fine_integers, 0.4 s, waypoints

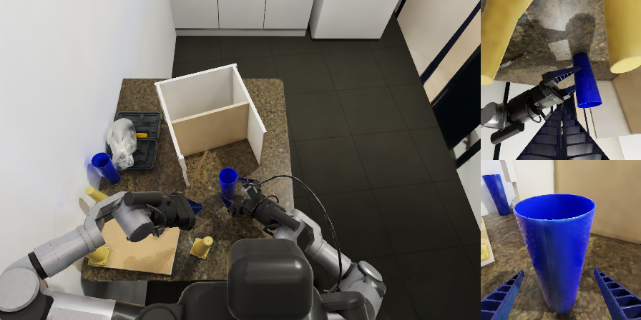R 476 43 71, 66 72 -22, 74 -67 0, 94. L 350 138 192, 34 -51 -79, 88 47 7, 5. Camera -33 40 1172, 49 -3 -87, -3 -100 2
47592,4347,7121,-19420,-8561,-15508,9431,35038,13777,19249,13157,21451,-3645,510

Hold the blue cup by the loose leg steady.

48210,4929,6795,-19425,-8577,-15512,5454,35042,13793,19235,13171,21455,-3643,0
